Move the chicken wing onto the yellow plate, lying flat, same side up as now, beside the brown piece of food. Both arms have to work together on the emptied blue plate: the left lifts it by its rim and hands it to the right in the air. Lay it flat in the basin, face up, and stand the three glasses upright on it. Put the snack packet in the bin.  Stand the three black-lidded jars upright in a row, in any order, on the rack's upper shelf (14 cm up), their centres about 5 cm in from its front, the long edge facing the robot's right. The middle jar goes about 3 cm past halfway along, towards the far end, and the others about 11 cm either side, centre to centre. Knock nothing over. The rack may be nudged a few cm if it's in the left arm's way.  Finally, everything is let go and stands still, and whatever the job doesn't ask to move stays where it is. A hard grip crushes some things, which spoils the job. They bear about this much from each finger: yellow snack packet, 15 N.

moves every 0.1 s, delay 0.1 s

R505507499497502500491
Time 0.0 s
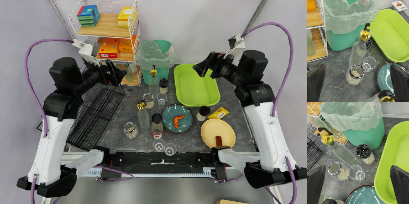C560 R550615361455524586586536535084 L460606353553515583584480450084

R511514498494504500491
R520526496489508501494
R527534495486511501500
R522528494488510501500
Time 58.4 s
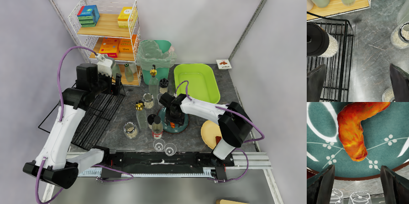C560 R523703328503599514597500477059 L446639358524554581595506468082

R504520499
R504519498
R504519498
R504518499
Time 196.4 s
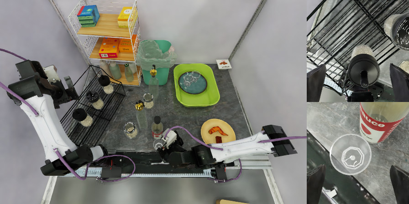C560 R507689293441555559572501570084 L397637333478583551591498542083

R497508496
R498509496501498500500
R500508497
R502507499
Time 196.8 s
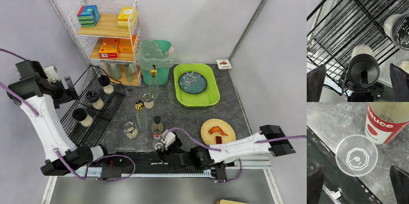C560 R505689292440554559571503571084 L397637333478583551591498542083

R502506500
R503506500
R504507500
R504507500
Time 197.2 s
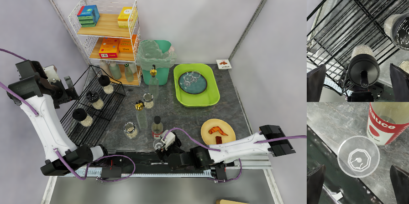C560 R505689292439553559571503571084 L397637333478583551591498542083

R504506500
R502503500
hold
hold
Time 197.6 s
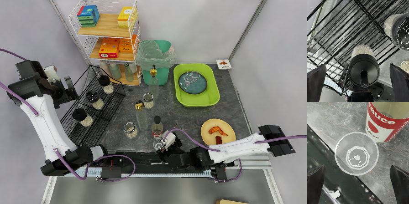C560 R506691292439554558570502571084 L397637333478583551591498542083

hold
R495508504
R490515507
R489516507
R488514508
R487508505499499503500
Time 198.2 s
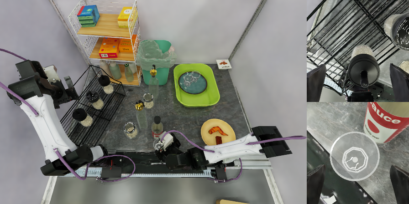C560 R505696294442555560571498570084 L397637333478583551591498542083

R487508504498499504500
R489508503498498503500
R490507502497498503500
R490505502497498502500
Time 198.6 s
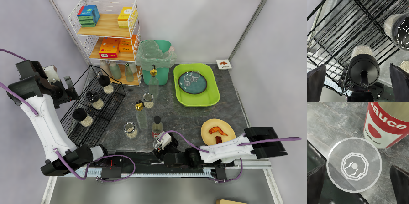C560 R503699296442553561572498570084 L397637333478583551591498542083

R490506501497498502500
R491507501497498502500
R492506500497498502500
R493504500497498502500
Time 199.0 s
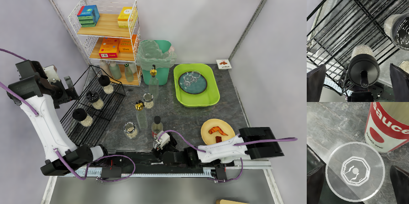C560 R501702297441553561572499570084 L397637333478583551591498542083

R494501499497498502500
R495500499497498501500
R496500498497498501500
R497501498498498500500
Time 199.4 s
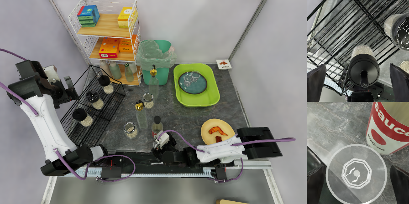C560 R500702297441553561572499570084 L397637333478583551591498542083

R497501498498498500500
R497500499
R498500499
R498499499
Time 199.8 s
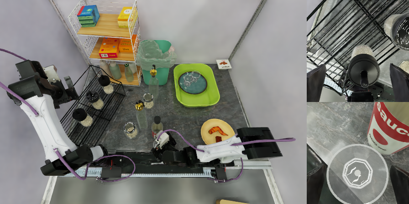C560 R500702297440554559571500571084 L397637333478583551591498542083

R498499499
R499499499
R499498500
R499498500
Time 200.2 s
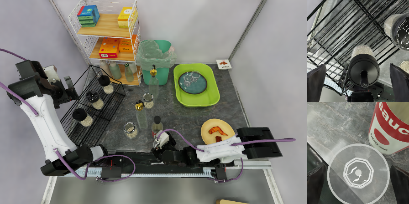C560 R500702296440554559570501571084 L397637333478583551591498542083

R499498500
hold
R499498500
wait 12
R500500501500500500460
R500500500500500500460
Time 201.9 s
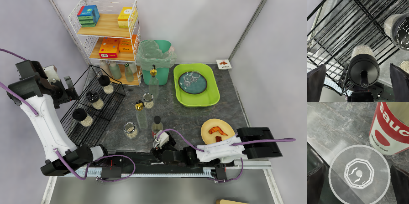C560 R500702296440554559570501571072 L397637333478583551591498542083

R500500500500500500460
R500500500500500500460
R500500500500500500460
R500500500500500500460
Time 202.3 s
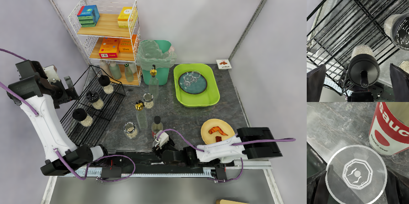C560 R500702297440554559570501571063 L397637333478583551591498542083

R499487500500500501490
R498474500500500502490
R497463500500501503490
R496455500500501505490
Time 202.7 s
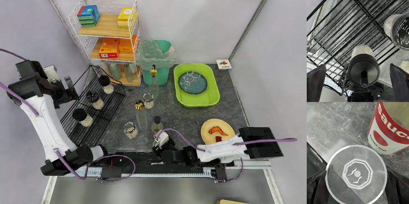C560 R500699297440554559570500571063 L397637333478583551591498542083

R506463498500502503490
R518474496
R534484499500504498490
R542486503500506499490
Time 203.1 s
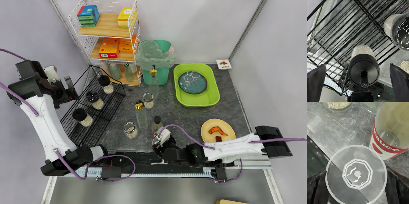C560 R502687295438552558570502572063 L397637333478583551591498542083

R538489507500506500490
R538493517500507499490
R538500526500506497490
R540504533500506496490
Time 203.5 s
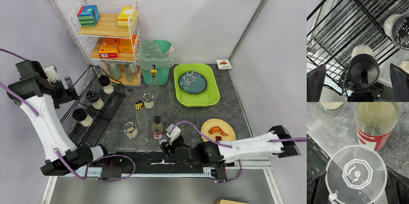C560 R509680297438550561572506569063 L397637333478583551591498542083

R538504536500503495490
R531502532500499495490
R525503531500497494490
R515507519499494494490
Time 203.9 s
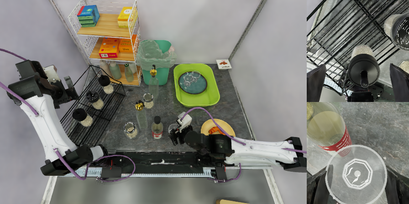C560 R523676313446549568580505560063 L397637333478583551591498542083

R512507518499493495490
R510503521499492497490
R513498529500493499490
R508497522500493500490
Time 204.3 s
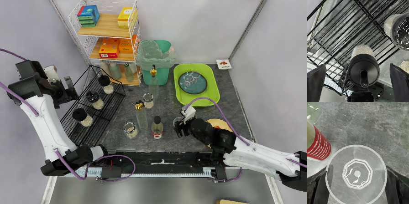C560 R529677320449552569581502558063 L397637333478583551591498542083

R502492521501491501490
R498488524502490503490
R503482534503492504490
R499481529504493504490
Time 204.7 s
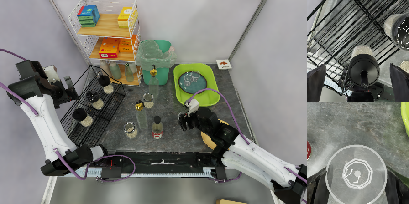C560 R536678329452556568582501557063 L397637333478583551591498542083

R497479529506491505490
R496477531506490506490
R503475540507493506490
R500475535508494506490
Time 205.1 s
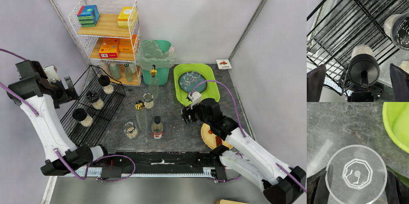C560 R541678337454559566583502556063 L397637333478583551591498542083

R498476534509492506490
R501479534508492505490
R506477542508493505490
R504478537508494505490
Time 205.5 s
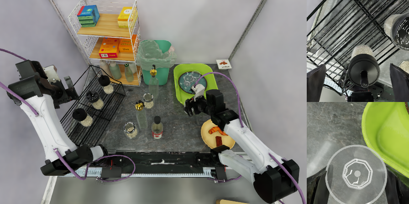C560 R547677349455559566583502555063 L397637333478583551591498542083

R503480535508493505490
R504482536508493505490
R509483543508494504490
R506484536508495504490
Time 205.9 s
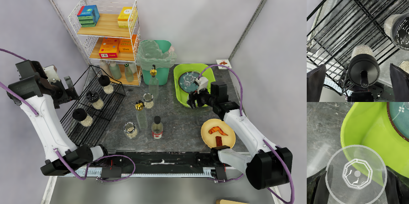C560 R552676359455559567584503554063 L397637333478583551591498542083

R505485535509494504490
R506487536509494504490
R511488544509495504490
R508488537508496504490
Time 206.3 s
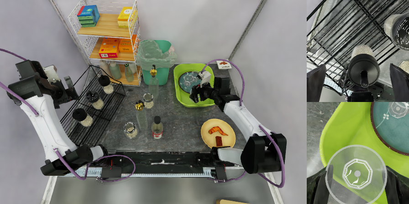C560 R558677368455559567584503554063 L397637333478583551591498542083

R507490536508495504490
R507490536509495504490
R512493544509496504490
R509493535508496503490
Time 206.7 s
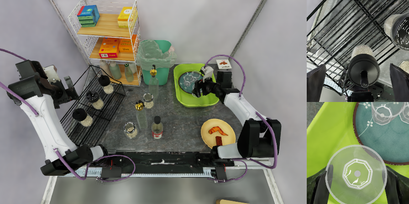C560 R562679377456559568585503553063 L397637333478583551591498542083

R508495535508496503490
R507495536509495503490
R510497544509496503490
R508497536508496503490
